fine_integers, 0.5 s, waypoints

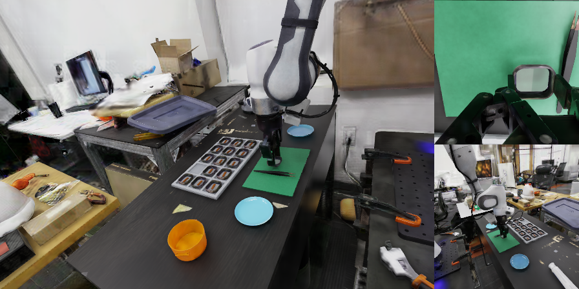R 456 -47 33, -1 1 -100, -1 100 1, 48. Camera 225 530 450, 54 -70 -47, -84 -50 -22
45566,-4669,3289,185,-31356,-95,4811

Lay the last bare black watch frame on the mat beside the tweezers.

44568,-5049,2407,7,-31331,-21,837
